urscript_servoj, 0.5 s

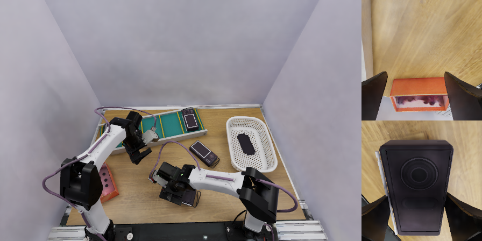R joints 61 101 66 -38 -2 -9, 163 0 50, 10 29 -95, 94 -33 0, 76. L joints -17 107 90 -67 7 45, 336 206 119, 6 -15 -99, -89 -46 2, 86. Camera -66 -8 887, 62 -3 -78, -5 -100 -1
servoj([1.0657, 1.7598, 1.1530, -0.6623, -0.0362, -0.1597]) # right
rq_move(30) # right
servoj([-0.2986, 1.8652, 1.5793, -1.1771, 0.1308, 0.7859]) # left
rq_move(1) # left

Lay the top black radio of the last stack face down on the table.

servoj([1.0559, 1.8150, 1.1395, -0.5909, -0.0555, -0.1852]) # right
rq_move(69) # right
rq_move(0) # left
